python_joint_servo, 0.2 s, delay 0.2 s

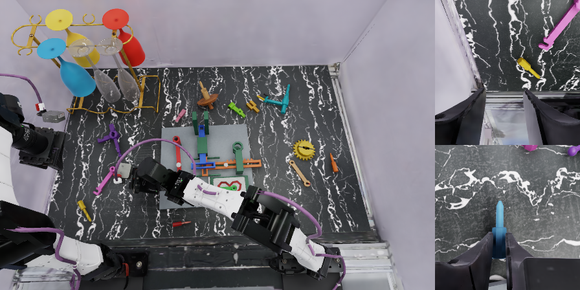R joints 62 132 93 3 -13 -16, 253 240 43, 16 80 -58, 99 -13 9, 14. L joints 26 104 96 -77 -1 32, 285 470 165, 8 6 -100, -9 -99 -7, 42. Camera 73 -3 839, 37 -2 -93, -2 -100 1
right.servo_j([1.080, 2.302, 1.617, 0.057, -0.234, -0.271])
right.gripper.move(0.014)
left.servo_j([0.452, 1.818, 1.682, -1.338, -0.021, 0.553])
left.gripper.move(0.042)

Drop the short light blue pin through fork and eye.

right.servo_j([1.109, 2.253, 1.826, -0.455, -0.183, -0.637])
right.gripper.move(0.000)
left.gripper.move(0.043)
